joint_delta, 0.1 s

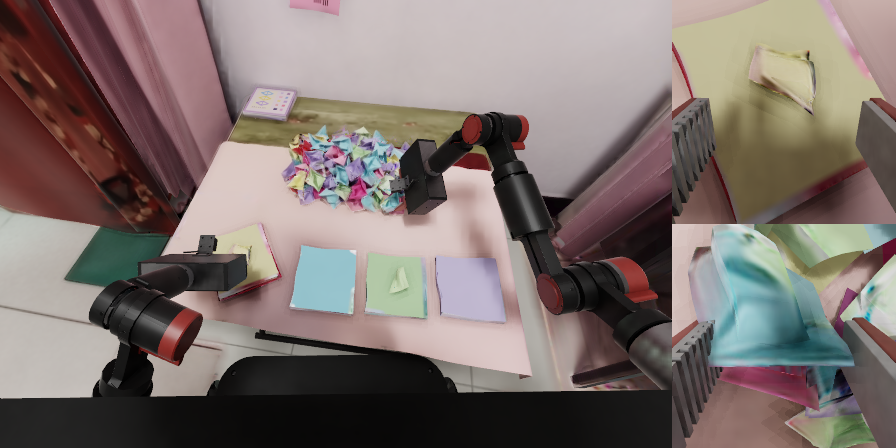R joints 150 -91 -102 -46 22 88 -85, 615 -168 47, 25 26 -93, 96 7 28, 44. L joints -76 -106 146 -134 46 100 -24, 418 214 104, 61 -7 -79, -4 -100 5, 53. Torso joints 279. Base. Head 0 56. Camera 111 -3 673, 56 -1 -83, -1 -100 0

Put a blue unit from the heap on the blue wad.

R504501502470500534510497 L500500500500500500500501 B500500500
